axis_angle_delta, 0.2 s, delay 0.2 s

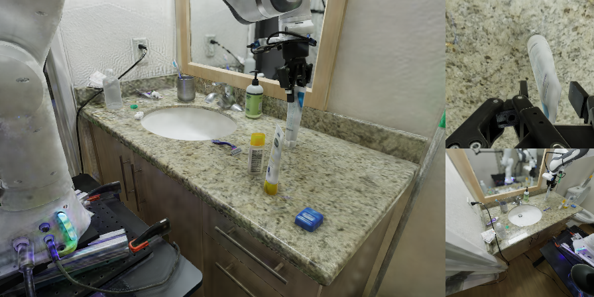R 656 -190 160, -2 -18 -98, 99 -11 0, 48. Camera -88 -580 388, 66 61 -45, 68 -73 2

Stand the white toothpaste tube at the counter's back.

position: -0.1 0.1 0.1; rotation: 0.60 -0.17 -0.78 0.3; gripper: 4.9
